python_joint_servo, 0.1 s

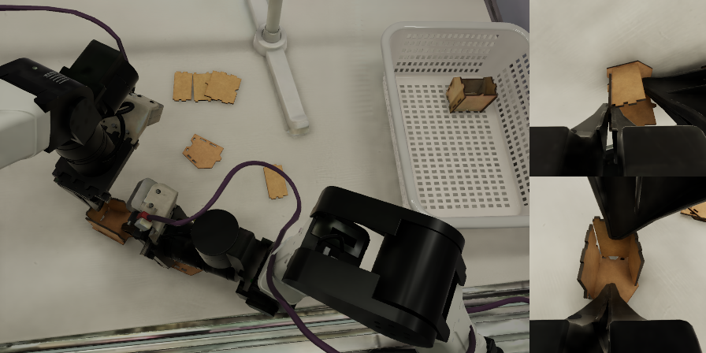R joints 63 126 43 71 -5 -1, 212 145 20, 36 91 -21, 93 -37 0, 0. L joints -27 97 65 -54 0 0, 243 182 60, 5 -3 -100, -45 -89 1, 2. Camera 21 5 719, 37 -9 -93, -2 -100 9
right.servo_j([1.099, 2.198, 0.756, 1.239, -0.088, -0.023])
right.gripper.move(0.000)
left.servo_j([-0.472, 1.693, 1.127, -0.943, 0.007, -0.002])
left.gripper.move(0.002)

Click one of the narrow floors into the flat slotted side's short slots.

right.servo_j([1.103, 2.200, 0.750, 1.209, -0.075, -0.022])
left.servo_j([-0.478, 1.742, 1.106, -0.898, -0.003, -0.004])
left.gripper.move(0.000)
